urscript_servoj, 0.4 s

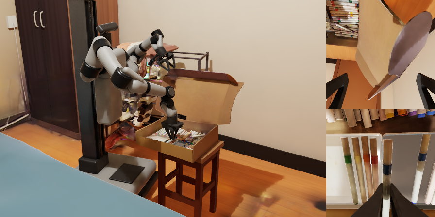R joints -61 31 -80 -98 37 64 -22, 393 -80 57, 2 4 -100, 96 -29 1, 9. L joints 51 83 117 -136 26 -67 -92, 279 236 358, 57 -3 -82, 4 100 -1, 89. Camera 894 -1666 829, -31 89 -34, 94 33 0
servoj([-1.0586, 0.5418, -1.4008, -1.7063, 0.6371, 1.1107, -0.3915]) # right
rq_move(229) # right
servoj([0.8973, 1.4572, 2.0411, -2.3796, 0.4513, -1.1627, -1.6060]) # left
rq_move(2) # left

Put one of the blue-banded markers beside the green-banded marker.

servoj([-0.9975, 0.5915, -1.3999, -1.8760, 0.7631, 1.2123, -0.1906]) # right
rq_move(253) # right
